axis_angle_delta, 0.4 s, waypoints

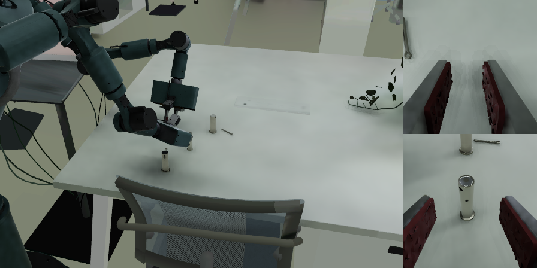R 470 10 73, 69 46 -56, 56 -83 0, 42. L 461 143 34, -31 -39 -86, -79 62 0, 19. Camera 181 -1015 754, 27 80 -54, 95 -32 0

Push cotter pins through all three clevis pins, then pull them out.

right position: 0.3 -0.3 -0.8; rotation: 0.06 0.61 -0.79 0.8
left position: 0.0 0.0 0.1; rotation: 0.58 0.33 0.74 0.1; gripper: 2.0
